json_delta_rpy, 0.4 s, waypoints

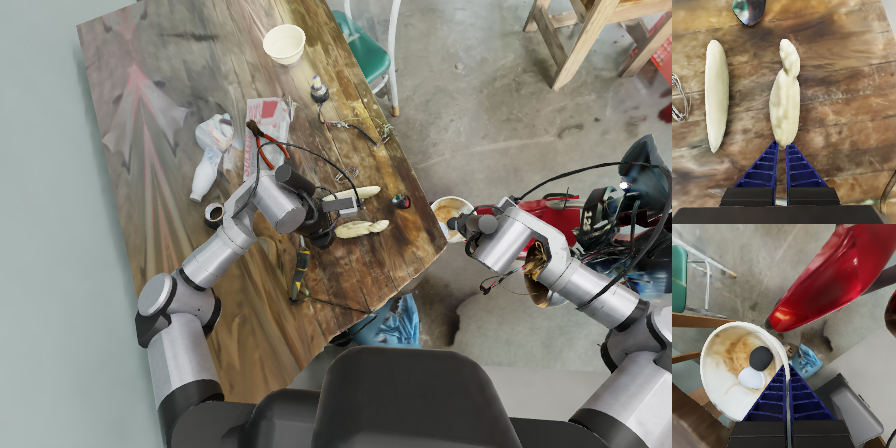R 444 -247 -58, 40 -5 -92, -63 -75 -23, 5. L 425 107 14, 9 -35 -93, -97 -24 0, 12. Camera 150 1 862, 33 12 -94, 4 -99 -11

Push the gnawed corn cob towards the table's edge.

{"right": {"position": {"x": -0.1, "y": -0.1, "z": -0.1}, "grip": 0.01}, "left": {"position": {"x": 8.6, "y": -23.3, "z": -0.5}, "rotation": {"roll": 0.3, "pitch": 0.0, "yaw": -1.9}, "grip": 0.11}}
